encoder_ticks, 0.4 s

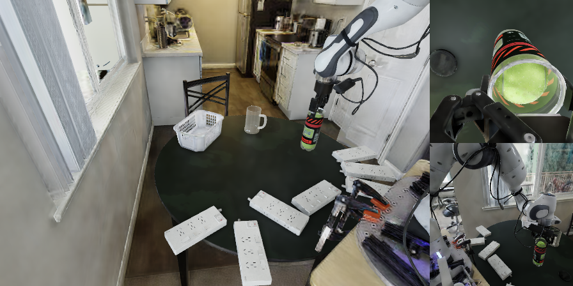R joints -41 43 10 -105 -14 148 -28, 550 -331 250, 0 -2 -100, -13 99 -2, 75. Camera 56 644 738, 66 -51 -55, -60 -80 1
1585,2541,2161,858,1889,3726,1727,75

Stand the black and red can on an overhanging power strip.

1495,2437,2184,704,1871,3768,1581,36
